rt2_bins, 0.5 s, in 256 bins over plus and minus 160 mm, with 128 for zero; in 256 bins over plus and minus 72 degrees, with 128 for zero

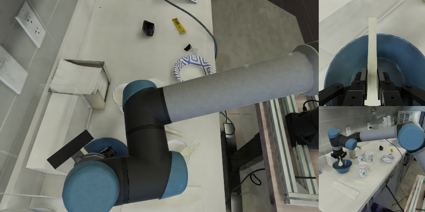R 779 227 117, 31 -30 -90, -68 -73 0, 11. Camera 591 331 685, 3 -46 -89, -100 -7 0

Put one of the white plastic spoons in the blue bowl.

0 128 128 107 128 128 128 254
